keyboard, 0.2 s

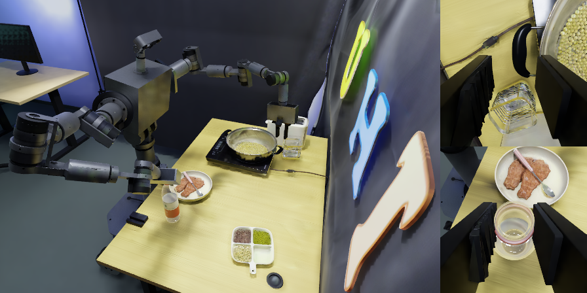R -212 719 800, 5 78 62, 100 0 -7, 28. L 312 717 1151, 7 99 -11, -82 12 56, 34. Camera 939, 0 56 83, 100 0 0

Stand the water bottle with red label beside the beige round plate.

R> x2 L> x1
